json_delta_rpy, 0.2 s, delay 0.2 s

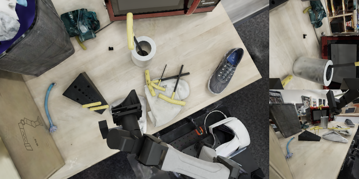R 397 178 199, 85 -14 -51, 47 -26 84, 31. Camera 388 178 896, 4 -2 -100, -46 -89 0

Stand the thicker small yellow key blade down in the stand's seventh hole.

{"arm": {"position": {"x": 3.2, "y": -24.7, "z": -8.5}, "rotation": {"roll": -1.5, "pitch": 5.5, "yaw": 4.3}, "grip": 0.42}}
